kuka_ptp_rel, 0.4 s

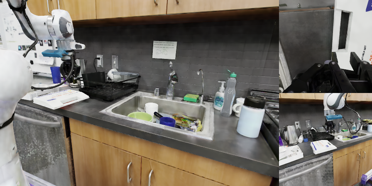R joints 12 -2 12 -131 -4 134 35, 490 206 145, 8 -2 -100, 17 99 -1, 29. Camera -151 -413 320, 91 32 -27, 34 -94 3

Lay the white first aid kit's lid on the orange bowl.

END
